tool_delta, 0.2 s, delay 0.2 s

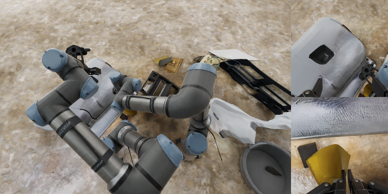R -118 964 442, 21 96 -18, 65 0 76, 8. L -309 609 470, -3 87 48, 100 -1 7, 88. Camera 1047, 0 88 47, 100 0 0

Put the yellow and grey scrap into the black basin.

R463607414506500518492 L500500500500500500501
